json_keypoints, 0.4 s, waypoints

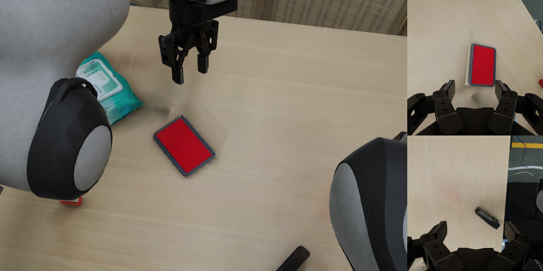R 330 -250 309, 0 -2 -100, -100 -3 0, 80. L 615 73 145, -49 -9 -87, -73 59 35, 55. Camera 115 -35 893, 44 7 -90, 16 -99 0
{"right": {"points": [330.1, -246.6, 428.9, 380.2, -248.1, 309.0, 280.4, -250.9, 308.8]}, "left": {"points": [674.6, 83.5, 248.5, 588.1, 95.0, 157.9, 642.9, 50.7, 131.2]}}

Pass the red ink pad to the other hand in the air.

{"left": {"points": [690.7, 72.8, 236.6, 601.9, 84.9, 148.4, 653.8, 38.0, 121.6]}}
